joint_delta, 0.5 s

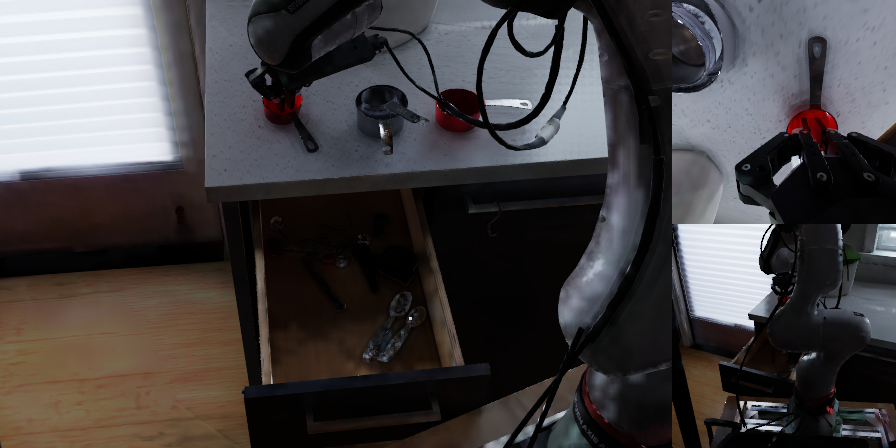R joints 3 30 10 -107 -11 148 11, 676 143 33, 19 3 -98, -14 99 0, 14. Camera -284 467 829, 63 -27 -73, -40 -92 0

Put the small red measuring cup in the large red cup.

R502512499511498503504503
